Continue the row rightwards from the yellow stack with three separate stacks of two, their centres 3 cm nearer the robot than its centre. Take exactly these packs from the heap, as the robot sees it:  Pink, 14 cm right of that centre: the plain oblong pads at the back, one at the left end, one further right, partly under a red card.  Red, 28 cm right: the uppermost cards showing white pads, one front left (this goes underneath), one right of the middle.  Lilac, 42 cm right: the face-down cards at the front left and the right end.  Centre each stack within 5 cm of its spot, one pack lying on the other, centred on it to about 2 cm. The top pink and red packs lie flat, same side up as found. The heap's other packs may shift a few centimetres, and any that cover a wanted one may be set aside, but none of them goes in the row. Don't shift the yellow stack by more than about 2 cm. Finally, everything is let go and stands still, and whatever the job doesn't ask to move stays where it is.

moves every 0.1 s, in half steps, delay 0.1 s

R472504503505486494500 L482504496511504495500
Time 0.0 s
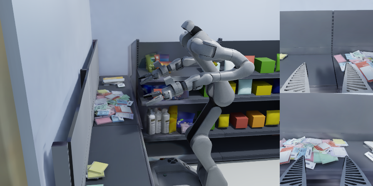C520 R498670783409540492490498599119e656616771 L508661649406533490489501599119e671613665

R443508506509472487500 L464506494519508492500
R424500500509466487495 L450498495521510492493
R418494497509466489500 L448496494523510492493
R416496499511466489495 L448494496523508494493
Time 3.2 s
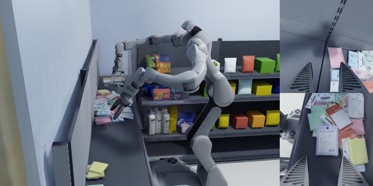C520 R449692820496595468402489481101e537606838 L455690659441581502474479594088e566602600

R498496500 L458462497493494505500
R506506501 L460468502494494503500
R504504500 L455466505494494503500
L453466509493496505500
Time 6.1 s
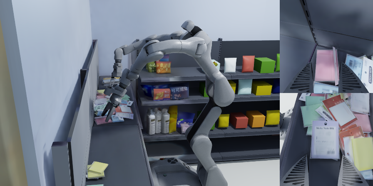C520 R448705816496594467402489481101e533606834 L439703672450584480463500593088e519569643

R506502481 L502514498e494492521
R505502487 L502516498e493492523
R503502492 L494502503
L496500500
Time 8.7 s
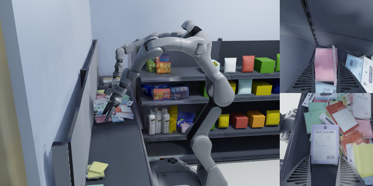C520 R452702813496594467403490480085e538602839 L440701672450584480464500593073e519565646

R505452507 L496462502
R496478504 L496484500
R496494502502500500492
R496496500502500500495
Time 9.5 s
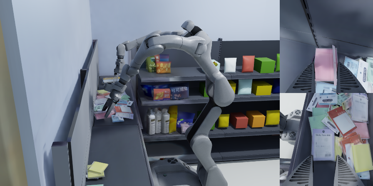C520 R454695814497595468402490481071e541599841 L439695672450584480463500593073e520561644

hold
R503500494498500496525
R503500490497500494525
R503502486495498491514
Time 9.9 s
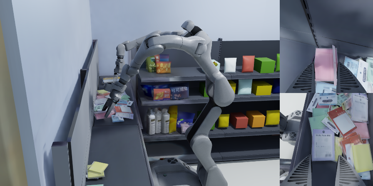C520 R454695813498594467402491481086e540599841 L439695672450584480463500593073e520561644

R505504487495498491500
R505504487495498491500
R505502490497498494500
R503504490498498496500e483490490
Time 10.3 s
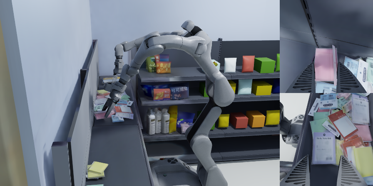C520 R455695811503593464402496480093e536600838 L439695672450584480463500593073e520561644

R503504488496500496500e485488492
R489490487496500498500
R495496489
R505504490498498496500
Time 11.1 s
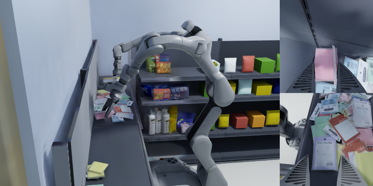C520 R456696807509592461402501479093e531600835 L439695672450584480463500593073e520561644

R507508491e498484502
R493494489
R497498488
R503506490
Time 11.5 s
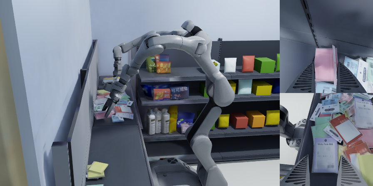C520 R457697805510591461402501479093e531598835 L439695672450584480463500593073e520561644

R503508494
R502510498
R504512500e494490497
R506516501e494490497
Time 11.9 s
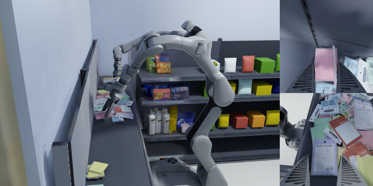C520 R458699804510591460402502479093e531598835 L439695672450584480463500593073e520561644

R490500497
R494506497
R500512500
R504516500
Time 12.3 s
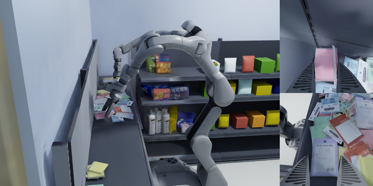C520 R457700804509591461402501479093e530597834 L439695672450584480463500593073e520561644

R504512502
R504512502
R504512500e494494495
R504510498e492492495
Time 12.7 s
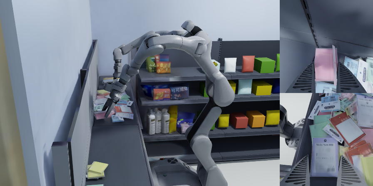C520 R458702804510591461402502479093e530598834 L439695672450584480463500593073e520561644

R492500497
R494502499
R500506502
R504508502
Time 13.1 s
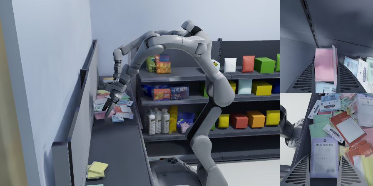C520 R457703804509591461402501479093e529597833 L439695672450584480463500593073e520561644

R504508500
R502506500
R502506500
R502506500e494492495
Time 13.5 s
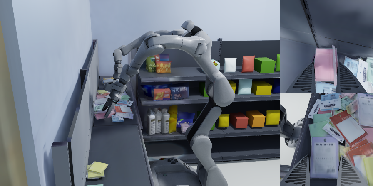C520 R457704804509591461402501479093e529597833 L439695672450584480463500593073e520561644

R504506500e492490497
R500500500500500500500
R500500500
hold
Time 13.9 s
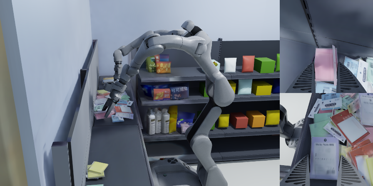C520 R458705804510591460402502480094e528597833 L439695672450584480463500593073e520561644

hold
R504502502
R504502502
R504502500500500500495
R502502500500500500495
R500500500500500500492
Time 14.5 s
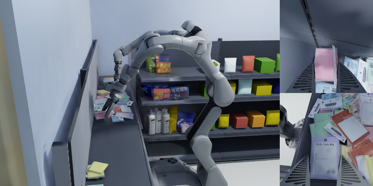C520 R458705804510591460402502480091e528597833 L439695672450584480463500593073e520561644

R498500502500500500492
R500500500500500500492
R500500498500500500492
R500500498500500500495
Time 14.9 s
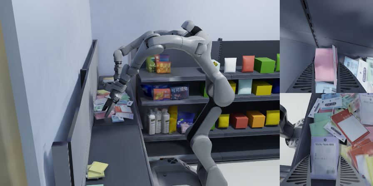C520 R458705804510591460402502480086e528597833 L439695672450584480463500593073e520561644

R500500500500500500495
R500500500500500500506
hold
hold
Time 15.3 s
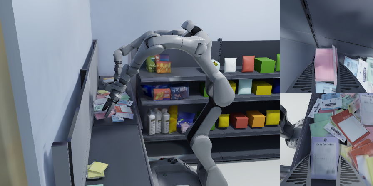C520 R458705804510591460402502480086e528596833 L439695672450584480463500593073e520561644

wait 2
R500496502
R500492502
R497480506
R497472510
R495454508
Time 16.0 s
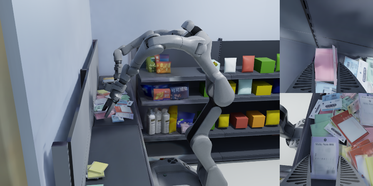C520 R458703804510591460402502479086e529595834 L439695672450584480463500593073e520561644

R498440504
R498458502
R496482502
R500498504
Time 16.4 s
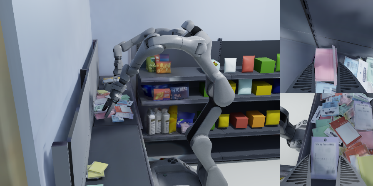C520 R457694804510591460402502479086e530591835 L439695672450584480463500593073e520561644

R502500504
R502500504
hold
hold
hold
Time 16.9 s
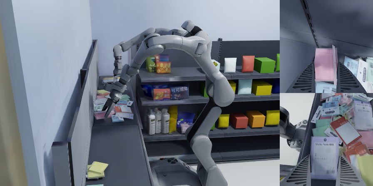C520 R458694805510591460402502480086e530591836 L439695672450584480463500593073e521560643

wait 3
R500476486 L503490472
R499452472 L508478447
R494450445500504502500 L508480426500502500500
R491460431500508502500 L506486422500506500500
R490474410498516502500 L509494418502506500500
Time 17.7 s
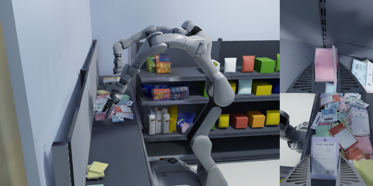C520 R458687798510591460402502482086e532586837 L441693661450584481465501594073e525557637

R491488398496522504500 L509496420502506500500
R494496391496522502500 L509498418
R495498393496522502500 L507496420500504500500
R495500393496522502500 L507496420500506500500
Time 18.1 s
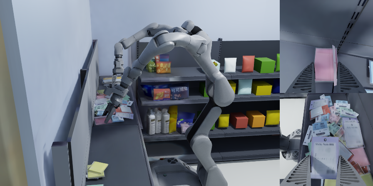C520 R456686778502590457400501497086e533582838 L443693645450585483469501595073e531555626

R496498391496520502500 L505496418502506500500e544504446
R496500391498520502500 L505496416502504502500e548508445
R498504391498520502500 L511500413502502500500
R502508392498520500500e467520472 L511500415500504500500
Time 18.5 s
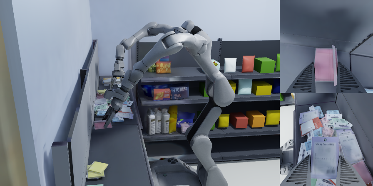C520 R453685756493589454401499514086e529580835 L445693628449585486474500597073e540555617

R504508392498520500500e463528468 L507496416500506500500
R515522399498520496500 L507498416e547520455
R513520397498520498500 L505496416500504500500e549526455
R506514392498520500500 L520510412502504498500
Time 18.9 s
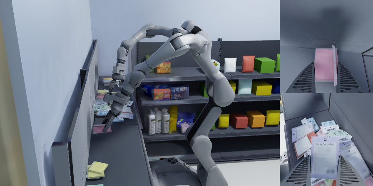C520 R451685735484587454405499530086e522584829 L446691612448584488479501598073e547556610

R508512392498520500500 L521512414502504498500
R506512392498520500500e458542437 L511502415500504500500
R503512394498520500500e461550431 L509498414500504500500e528520479
R513524397498520498500 L509498414500504500500e526522481
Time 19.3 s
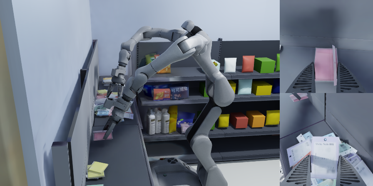C520 R450684713475586455411498546086e513588817 L448692596448585491483500599073e553559605

R509518394498518498500 L522512412502502498500
R502508388496520500500 L521516416500504498500
R501504383496520502500 L517514415500506498500
R503506382496520502500e486552404 L515520421
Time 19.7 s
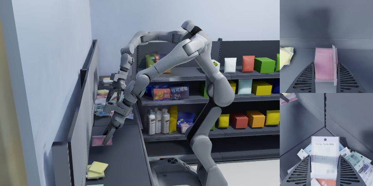C520 R449687693469585458419499559086e507595801 L450693579447585493487500599073e555562603

R503504382494520501500e493556399 L514526425498502498500
R512516387494520499500 L510544443e477540504
R508510386496522500500 L508558459e473550505
R505506382496522500500 L517558476
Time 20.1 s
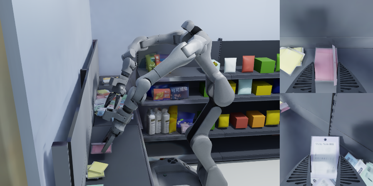C520 R448687672461584462430500571086e506603781 L451698566447585494489500599073e552567604

R505506380494522501500 L511538489
R508514390494520499500 L500518500
R509524398494518499500 L500516502
R508538422496510500500 L498510502502500500516
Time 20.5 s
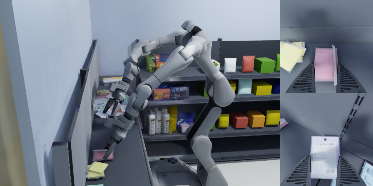C520 R446689651455582466442502581086e510608759 L453705564448585494489501599073e549572605

R512552443 L498504502502500500516
R510556467 L498502502500500500511
R509552477
R507540487
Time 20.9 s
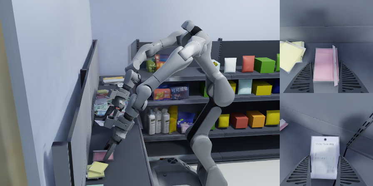C520 R446698642453582466444502583086e518612746 L453705564448585494489501599088e548573605

R509528491
R507522495
R504522496
R504516498500500500515e515514490
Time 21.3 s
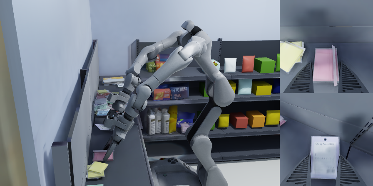C520 R447704641454582466444502583086e521614743 L453705564448585494489500599088e548573605

R504508498500500500515e511512493
R510510501500500498510
R506506501
R504502498
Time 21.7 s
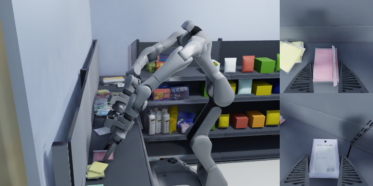C520 R447705641453582466444502583098e523616742 L453705564448585494489500599088e548573605

R504500496
R504500498
hold
hold
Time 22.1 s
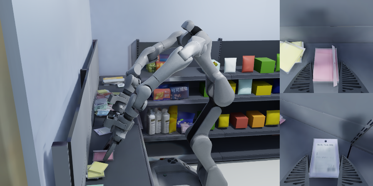C520 R447705641453582466444502583098e523616742 L453705564448585494489500599088e548573605

hold
hold
R500490500 L502490500
R500480500 L502480500
R497448514500500500495 L501444512500500502506
